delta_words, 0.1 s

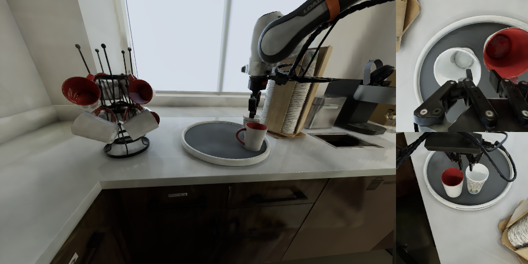R 258 168 580, 11 99 13, -51 16 -85, 32. Camera 336, 1 42 91, 100 -3 0

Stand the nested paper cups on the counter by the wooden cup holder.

R right 1 down 37 away 5 tipaway 1 tipleft 1 open 1
